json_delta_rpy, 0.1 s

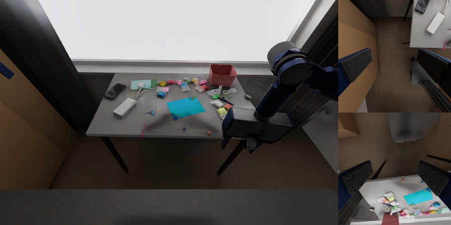R 353 -248 190, 0 0 -100, 16 99 0, 86. L 531 593 376, 18 0 -98, -1 -100 0, 86. Base. Head 0 49. Camera 117 -2 646, 66 0 -75, 0 -100 0

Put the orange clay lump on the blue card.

{"base": {"forward": 4.5, "left": 0.8, "turn_left": 0.1}}
